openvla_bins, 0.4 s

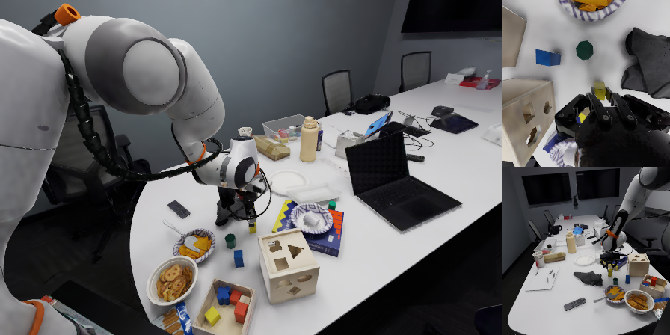R -4 208 823, 6 88 48, -24 -45 86, 30. Camera 683, -7 -83 -55

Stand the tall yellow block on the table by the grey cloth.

128 130 129 127 128 127 0
